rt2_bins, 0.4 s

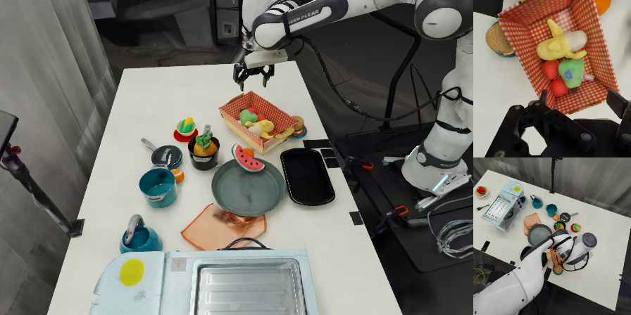R 529 -396 199, 0 1 -100, 100 6 0, 85. Camera 813 492 843, -16 -65 -74, -97 24 0

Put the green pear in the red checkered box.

1 128 128 128 128 128 128 12
